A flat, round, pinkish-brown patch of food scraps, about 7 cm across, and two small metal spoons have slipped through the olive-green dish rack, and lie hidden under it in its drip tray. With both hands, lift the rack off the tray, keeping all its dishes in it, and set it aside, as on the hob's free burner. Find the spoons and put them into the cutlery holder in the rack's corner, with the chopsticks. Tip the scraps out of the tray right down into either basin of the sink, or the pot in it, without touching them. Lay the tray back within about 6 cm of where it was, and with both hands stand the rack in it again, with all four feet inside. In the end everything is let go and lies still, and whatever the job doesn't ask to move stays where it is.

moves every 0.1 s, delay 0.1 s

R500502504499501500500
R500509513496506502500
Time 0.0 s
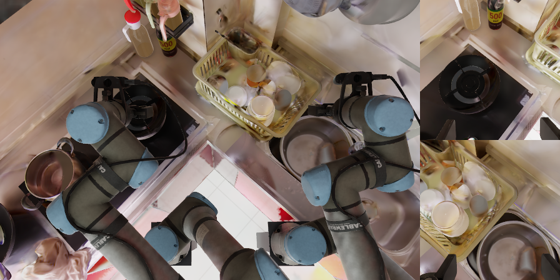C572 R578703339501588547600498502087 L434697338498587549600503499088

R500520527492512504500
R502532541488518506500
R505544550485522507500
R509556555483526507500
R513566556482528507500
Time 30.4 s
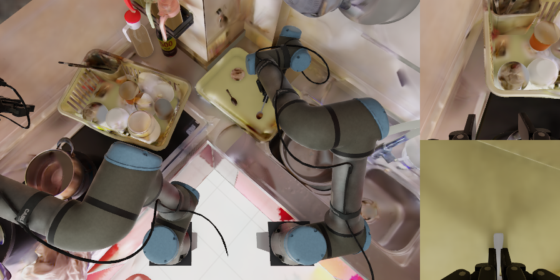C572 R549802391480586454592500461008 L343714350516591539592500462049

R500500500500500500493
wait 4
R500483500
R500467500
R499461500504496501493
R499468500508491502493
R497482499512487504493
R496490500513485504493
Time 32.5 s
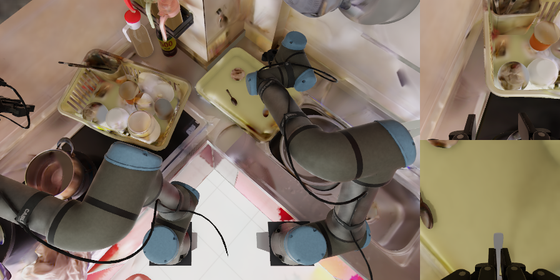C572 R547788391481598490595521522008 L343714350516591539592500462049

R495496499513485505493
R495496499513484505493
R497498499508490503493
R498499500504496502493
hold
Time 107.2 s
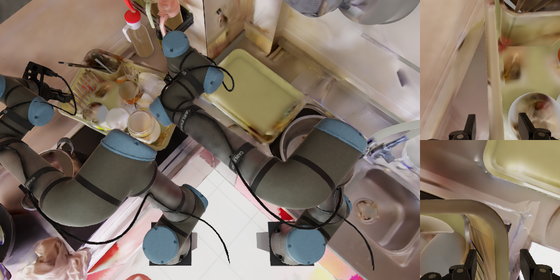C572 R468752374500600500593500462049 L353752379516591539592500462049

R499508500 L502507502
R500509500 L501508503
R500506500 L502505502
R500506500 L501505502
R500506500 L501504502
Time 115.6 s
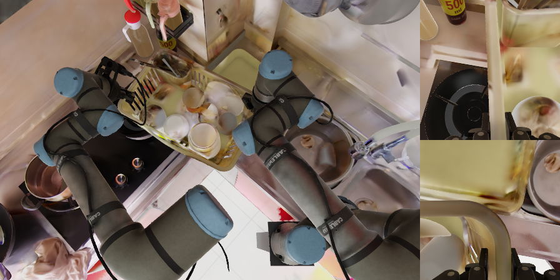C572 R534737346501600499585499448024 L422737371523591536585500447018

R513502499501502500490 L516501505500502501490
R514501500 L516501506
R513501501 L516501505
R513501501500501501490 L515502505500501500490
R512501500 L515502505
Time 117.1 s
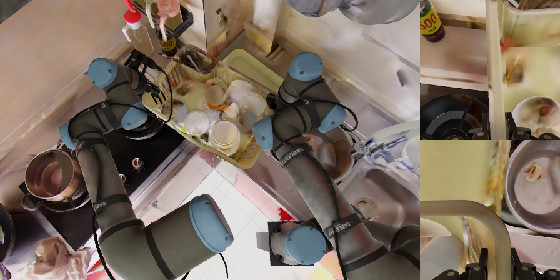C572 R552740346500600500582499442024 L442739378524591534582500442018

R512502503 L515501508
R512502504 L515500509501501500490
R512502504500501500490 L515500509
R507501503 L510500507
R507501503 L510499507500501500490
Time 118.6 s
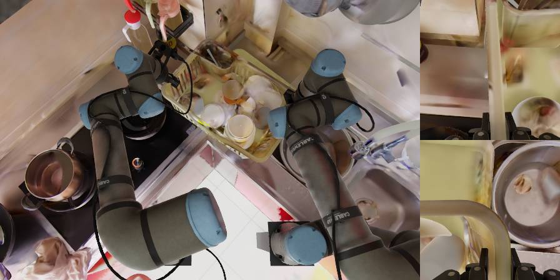C572 R567743351500600499579499438024 L458743389526591533579500438018

R510503509 L512501513500501500490
R510502509500501500490 L512500514
R510502510 L512501513501502500490
R510502509 L512501512
R507502507501501500490 L510500510
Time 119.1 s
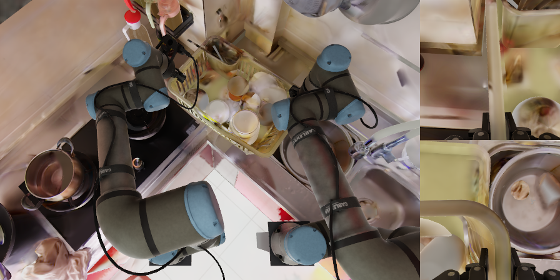C572 R571744355501600499578499437024 L463744393527591532577499437018

R507501508 L509500511
R507501509 L509500512
R509502510 L511502513500501500490
R509502510500501501490 L511501514
R509503510 L511501514
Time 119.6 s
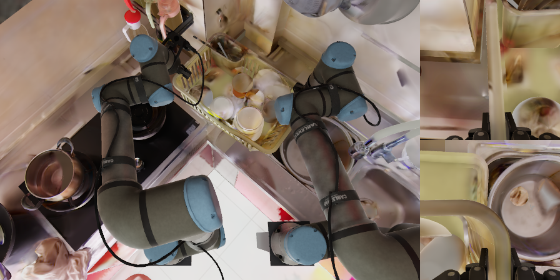C572 R575745358501600499577499437024 L468746398527591532577499436018

R509502511 L511501514501501500490
R509502511501501500490 L511500514
R507501509 L509500511
R507502508 L509500511
R507502509 L509501511500501500490
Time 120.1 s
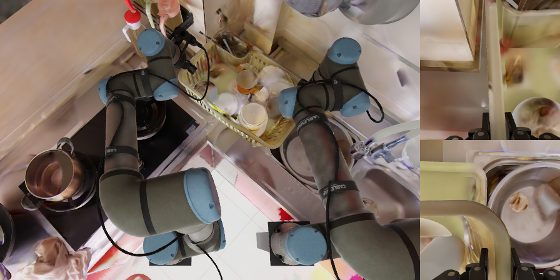C572 R579747361500600499576499435024 L472747403528591532576499435018

R509502511 L511501514
R509502511500501500490 L511501514
R509502510 L511501513501501501490
R509502510 L511501513
R510502510 L512501513
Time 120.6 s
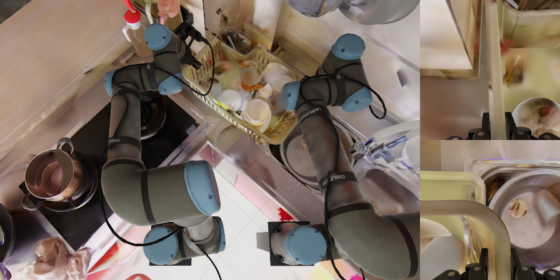C572 R583748365500600499575499434024 L477748409528591531575500434018

R507501509501501500490 L509500511
R507502508 L509500511500501500490
R506502508 L508501510
R508503509 L509502510
R506502509 L507502509
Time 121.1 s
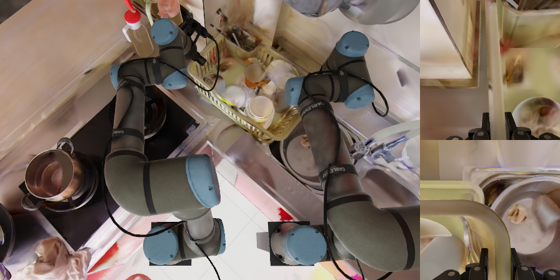C572 R587749369501600499575499434023 L481750413528591530574500433018

R506502508 L507501509
R505502507 L507500509
R505501506500501500490 L506500508501501500490
R504501506 L505499507
R504501505 L505500506
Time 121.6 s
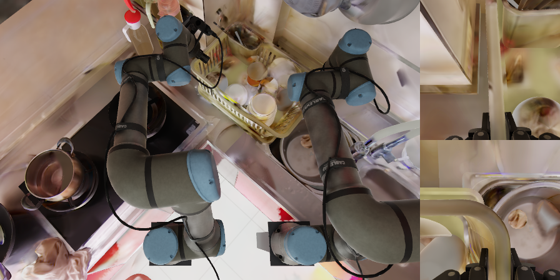C572 R589750371501600499574499433023 L483751416528591530574500433018

R503501504 L504499505
R503501504 L504500505
R502501504 L503500505
R503502504 L504500505
R502502504 L503500504
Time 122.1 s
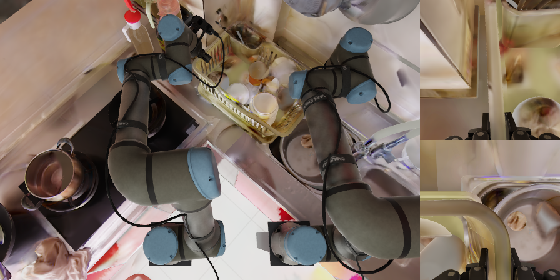C572 R590751372501600499574499433023 L485752417528591530574500432018

R502502504 L503499504
R501501504 L502499504
R501501503 L502499504
R501501503 L502499503
R502501503 L503499503
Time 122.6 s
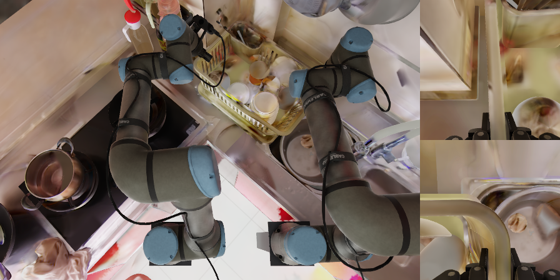C572 R591752373501600499574499433023 L486753418528591530574500432018

R502501503 L503499503
R502501503 L503499504
R501501503 L502499504
R501501503 L502499503
R501501503 L502499503
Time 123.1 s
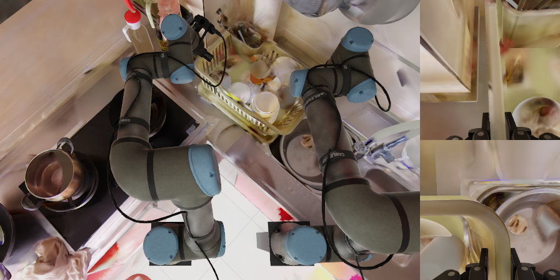C572 R592753374501600499574499433023 L487753419528591530574500432018

R501501503 L502499503
R501501503 L502500504
R501500503 L502499503
R501499502 L502498503
R500499502 L501497502
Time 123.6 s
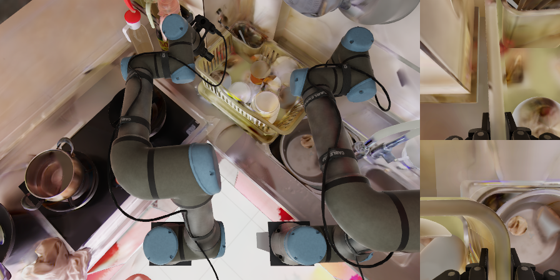C572 R593754375501600499574499433023 L487754420528591530574500433018

L500497502
L500498501
L500498501
L500498501
L500498501
L500498501
R500504501 L500503501
R500509501 L500508501
R500513501 L500511501
R500512500 L501511500
R500509500 L501508500
R500508500 L501508500
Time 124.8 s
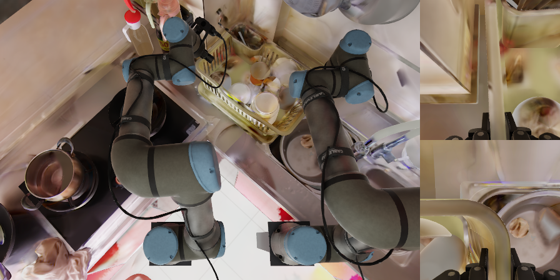C572 R593758375501600499574499433023 L487758420528591531574500433018

R500508500 L501507501
R500508500 L501508500
R500507500 L501507500
R500506500 L500506500
R500506500 L500505501
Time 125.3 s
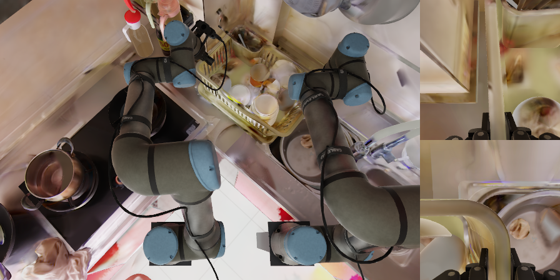C572 R593761375501600499574499433023 L487761420528591531574500433018

R500505500 L500504501
R500505500 L500504501
R500503500 L500503500
R500503500 L500503500
R500503500 L500502500
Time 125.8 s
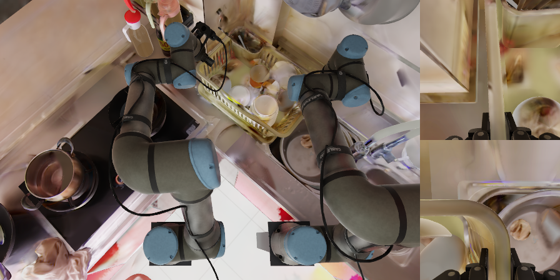C572 R593762375501600499574499433023 L487763420528591531574500433018

R500503500 L501502501
R500503500 L501502501
L501502501
R500502500 L500502501
R500503500 L500502500
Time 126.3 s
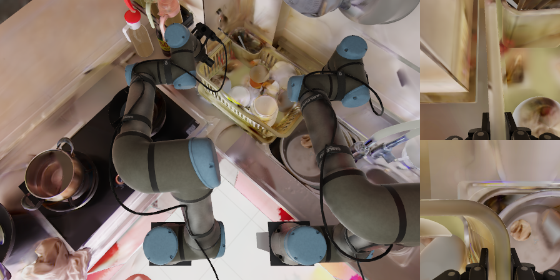C572 R593763375501600499574499433023 L487764420528591531574500433019

R500503500 L501502500
R500504500 L501502500
R500503500
R500503499 L501502500
R500503499 L501503500
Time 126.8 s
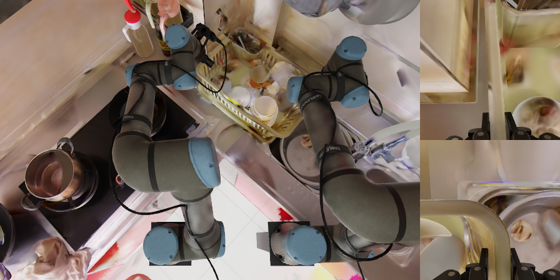C572 R593764375501600500574499433023 L487765420528591531574500433019

R500504499 L501504500
R500504499 L500504500
R500503499 L500503500
R500502499 L500502500
R500502499 L500502500
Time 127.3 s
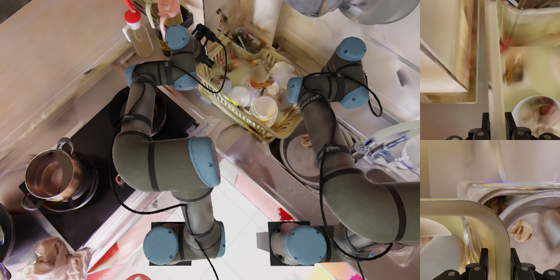C572 R593765375501600500574499433023 L487765420528591531574500432018

R500502499 L500502500
R500502499 L500502500
R500502499 L500502500
R500502499
R500502499
R500502499
R500502499500500500525 L500502499500500500530
R500502499500500500525 L500502499500500500530
R500502499500500500525 L500502499500500500530
R500501500500500500515 L500500501500500500520
L500500500500500500508
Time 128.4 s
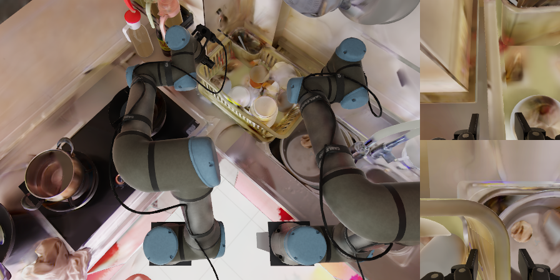C572 R593765375501600500574500433048 L487766420528591531574500432049

hold
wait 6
R500481500 L495483495
R500463500 L490467489
R500447500 L485453484
R500448500 L485452485
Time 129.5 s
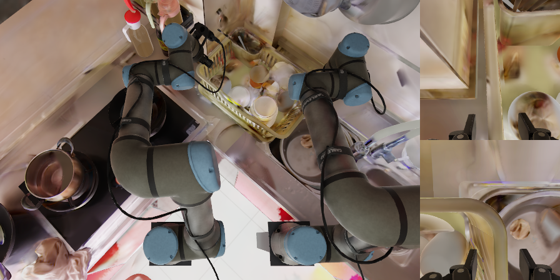C572 R593756375501600500574499433048 L485757416528591531574500432049

R500448500 L485453485
R500448500 L485453486
R500466500 L490469491
R500484500 L496486497
hold
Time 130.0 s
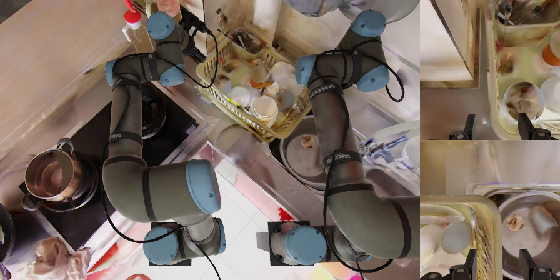C572 R593738375501600500574499433048 L479741411528591531574500432049

hold
hold
hold
hold
hold
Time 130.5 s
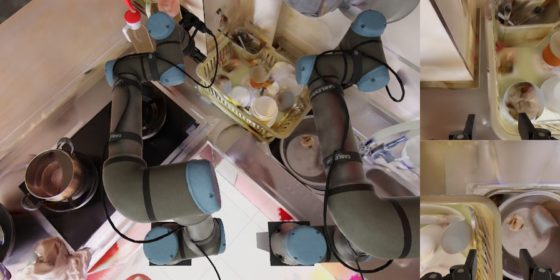C572 R593738375501600500574500433048 L480741411528591531574500432049

hold
hold
hold
hold
hold
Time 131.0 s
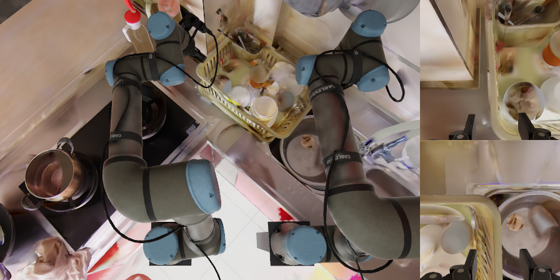C572 R593738375501600500574499433048 L480741411528591531574500432049

hold
hold
hold
hold
hold
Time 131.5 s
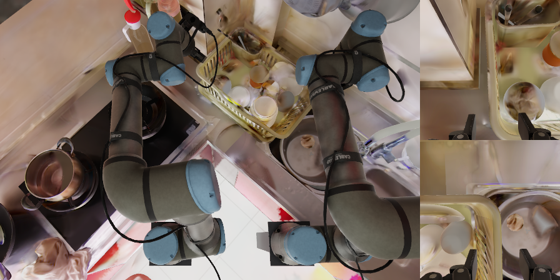C572 R593738375501600500574500433048 L480741411528591531574500432049

done
